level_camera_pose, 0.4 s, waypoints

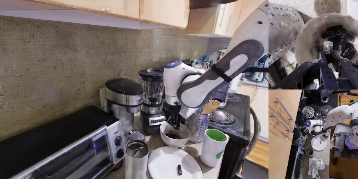R 229 423 574, 21 97 14, -78 26 -57, 13. Camera 524, 0 36 93, 100 -1 0
R557606393521597514422526443013

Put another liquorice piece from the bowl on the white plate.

R558603391521597512422524443000
